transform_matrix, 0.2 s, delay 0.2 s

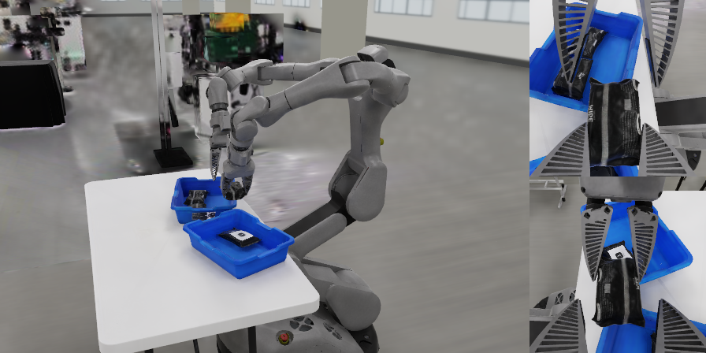R 289 34 183, 2 56 -83, 100 -1 2, 99. L 286 102 149, -4 -51 -86, -100 0 5, 69. Base. Camera 694 1705 808, -29 -89 -34, -95 31 0
right matrix: -0.007 1.000 0.020 0.289 0.828 -0.005 0.560 0.034 0.560 0.020 -0.828 0.183; gripper: 0.099
left matrix: 0.028 -0.999 -0.040 0.286 -0.859 -0.003 -0.512 0.102 0.511 0.048 -0.858 0.149; gripper: 0.069
base: 0.000 0.000 0.000

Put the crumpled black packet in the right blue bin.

right matrix: -0.006 1.000 0.031 0.287 0.829 -0.012 0.559 0.059 0.560 0.029 -0.828 0.141; gripper: 0.092
left matrix: 0.027 -0.999 -0.040 0.286 -0.858 -0.003 -0.514 0.102 0.513 0.048 -0.857 0.149; gripper: 0.065
